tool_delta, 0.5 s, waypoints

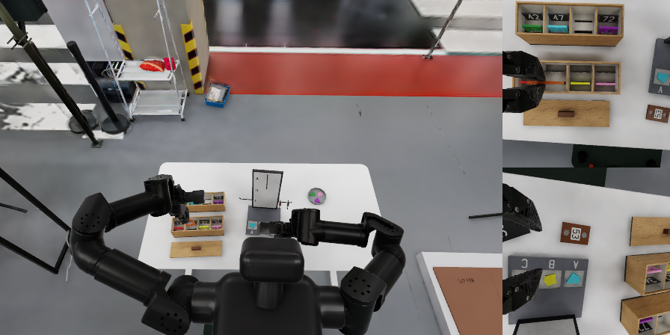R 79 1251 471, -37 90 21, 3 -22 98, 60. L -285 1165 522, 11 99 1, 6 0 -100, 5. Camera 1324, 0 82 57, 100 0 0

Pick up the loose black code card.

R437468484534471464501 L500500500500500500495
